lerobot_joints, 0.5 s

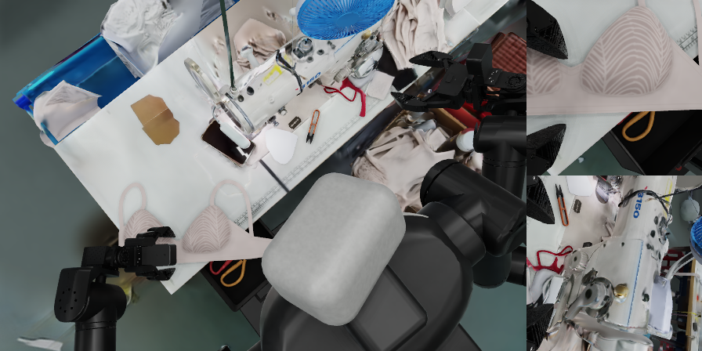R joints 31 -7 -60 -140 -2 43 77, 271 -445 193, 77 29 -57, 36 -93 1, 92. L joints -7 63 -28 -107 -15 -9 -79, 283 261 11, -22 -31 -93, -81 58 0, 77. Camera 156 56 1075, 14 -11 -99, -61 -79 0
{"right_j1.pos": 30.9, "right_j2.pos": -6.5, "right_j3.pos": -60.4, "right_j4.pos": -139.9, "right_j5.pos": -1.6, "right_j6.pos": 42.9, "right_j7.pos": 77.3, "right_grip.pos": 100, "left_j1.pos": -6.6, "left_j2.pos": 63.1, "left_j3.pos": -28.3, "left_j4.pos": -107.3, "left_j5.pos": -15.0, "left_j6.pos": -9.3, "left_j7.pos": -79.2, "left_grip.pos": 84}

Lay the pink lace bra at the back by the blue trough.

{"right_j1.pos": 30.9, "right_j2.pos": -6.5, "right_j3.pos": -60.4, "right_j4.pos": -139.9, "right_j5.pos": -1.6, "right_j6.pos": 42.9, "right_j7.pos": 77.3, "right_grip.pos": 100, "left_j1.pos": -6.9, "left_j2.pos": 62.7, "left_j3.pos": -28.4, "left_j4.pos": -106.6, "left_j5.pos": -15.0, "left_j6.pos": -9.3, "left_j7.pos": -79.3, "left_grip.pos": 49}
